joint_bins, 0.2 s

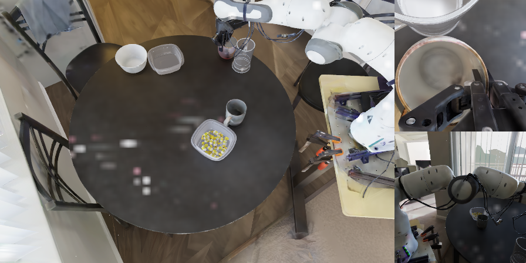R joints -28 73 -22 -40 31 101 0, 635 -424 87, -2 21 -98, 69 71 14, 8. Camera 680 552 1053, 4 -46 -89, -100 -7 -1

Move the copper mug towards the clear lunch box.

129 126 127 123 129 130 126 1
